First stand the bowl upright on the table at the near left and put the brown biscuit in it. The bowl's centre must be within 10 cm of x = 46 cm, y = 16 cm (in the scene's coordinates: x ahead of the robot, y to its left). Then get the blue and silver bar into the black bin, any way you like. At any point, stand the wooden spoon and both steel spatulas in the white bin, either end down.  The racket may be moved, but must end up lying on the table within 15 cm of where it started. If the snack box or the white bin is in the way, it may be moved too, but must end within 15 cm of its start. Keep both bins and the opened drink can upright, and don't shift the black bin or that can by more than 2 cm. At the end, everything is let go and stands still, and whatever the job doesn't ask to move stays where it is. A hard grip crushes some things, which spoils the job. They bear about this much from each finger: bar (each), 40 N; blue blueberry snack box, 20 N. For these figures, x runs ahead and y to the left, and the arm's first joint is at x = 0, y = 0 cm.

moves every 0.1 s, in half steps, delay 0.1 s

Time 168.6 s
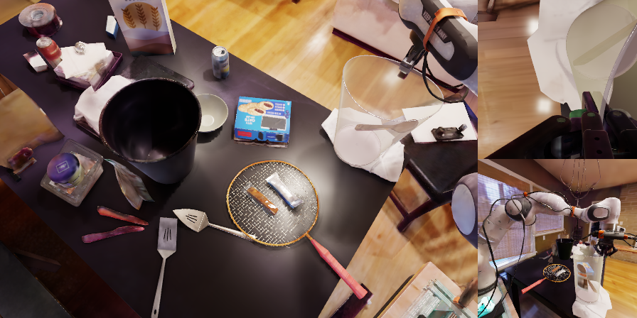C563 R614664398503600497433500426004e600595280

R509514507505496508497
R509518507505496508497
R509516507505496508497
R507512507505496508497
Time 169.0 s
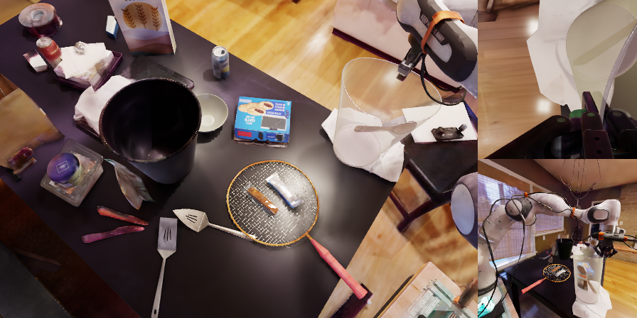C563 R614666398503600497433500426004e600595281

R507506505505496508497
R507504505505496508497
R507504505505496508497
R507504505505498508540
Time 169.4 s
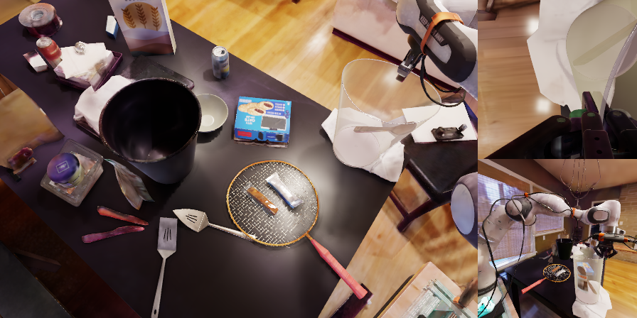C563 R614667399503600498434500425004e600595281

R502502504505500506540
R500502500502500504540
R498500496500500502539
R497500494500500500530
